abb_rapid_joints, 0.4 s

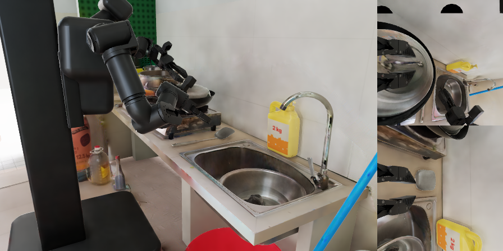R joints -15 -28 45 -121 -64 34 -67, 473 -62 304, 79 4 -62, 5 -100 0, 31. L joints -42 86 -46 -114 48 15 -37, 486 240 467, 48 -65 -59, -88 -38 -29, 32. Camera -194 -1249 709, 41 86 -30, 90 -43 0
T_ROB_R: MoveAbsJ [-15.3,-28.5,45.1,-121.0,-64.0,34.0,-66.9], vmax, fine, tool0;
T_ROB_R: g_MoveTo 31.4;
T_ROB_L: MoveAbsJ [-42.2,86.4,-45.7,-114.1,48.2,14.8,-37.0], vmax, fine, tool0;
T_ROB_L: g_MoveTo 32.4;

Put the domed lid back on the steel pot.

T_ROB_R: g_MoveTo 32.7;
T_ROB_L: MoveAbsJ [-42.0,85.0,-45.7,-113.5,47.0,15.2,-36.9], vmax, fine, tool0;
T_ROB_L: g_MoveTo 0.0;
